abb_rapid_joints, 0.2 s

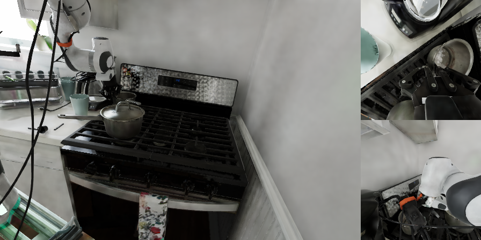R joints -11 23 23 -120 -18 156 132, 638 147 96, 27 9 -96, 93 -30 23, 18. Camera -111 -579 462, 85 33 -41, 41 -90 12
MoveAbsJ [-10.8,23.1,22.8,-119.8,-18.4,156.1,132.1], vmax, fine, tool0;
g_MoveTo 17.9;

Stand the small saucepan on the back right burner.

MoveAbsJ [-10.6,24.1,22.7,-119.0,-18.7,156.2,132.3], vmax, fine, tool0;
g_MoveTo 0.2;
